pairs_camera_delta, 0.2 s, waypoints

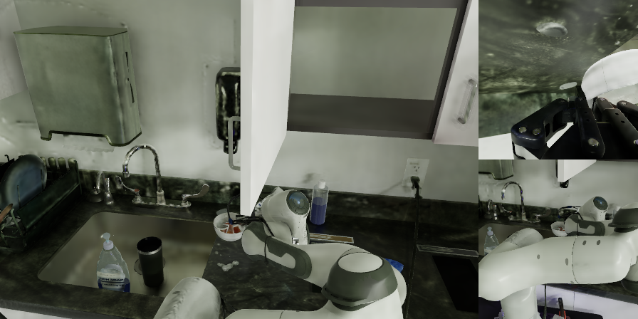R 19 218 1232, -40 31 87, -91 -5 -40, 9. Camera 835, 0 -89 -45

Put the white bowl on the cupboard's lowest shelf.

position x=+3 y=+1 z=-1 rotation rx=-0.3 ry=+0.6 rz=-0.6 grip=-9
